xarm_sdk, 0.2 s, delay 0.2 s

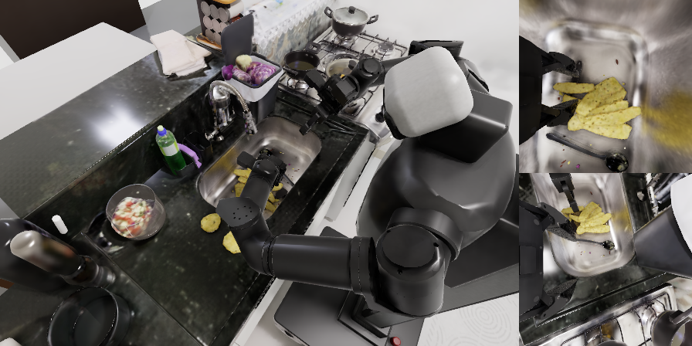R 385 -282 62, 33 -9 -94, -27 -96 0, 92. L 432 -5 -126, 18 0 -98, 3 -100 0, 56. Camera 125 451 822, 33 -48 -81, -83 -56 -1
right.set_servo_cartesian([384.9, -282.4, 62.5, 179.9, -20.0, -15.6])
right.set_gripper_position(845)
left.set_servo_cartesian([432.0, -5.3, -126.2, 179.9, -10.2, 2.0])
left.set_gripper_position(512)

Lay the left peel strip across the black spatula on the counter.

right.set_servo_cartesian([385.2, -282.4, 62.7, 179.9, -20.1, -15.5])
right.set_gripper_position(850)
left.set_servo_cartesian([431.0, -4.5, -146.5, 179.7, -9.8, 2.0])
left.set_gripper_position(379)
